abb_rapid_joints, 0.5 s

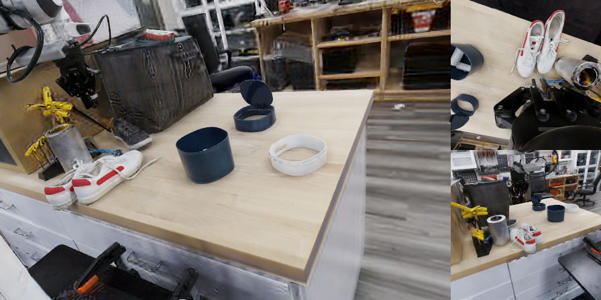R joints 17 12 21 -116 -7 128 26, 471 354 224, 2 -1 -100, -26 96 -1, 20. Camera -24 -415 431, 72 52 -47, 48 -85 -21
MoveAbsJ [16.7,11.9,21.4,-116.3,-7.1,128.0,25.7], vmax, fine, tool0;
g_MoveTo 19.5;

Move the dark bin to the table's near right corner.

MoveAbsJ [14.9,9.9,17.0,-119.5,-4.8,128.9,43.6], vmax, fine, tool0;
g_MoveTo 20.2;
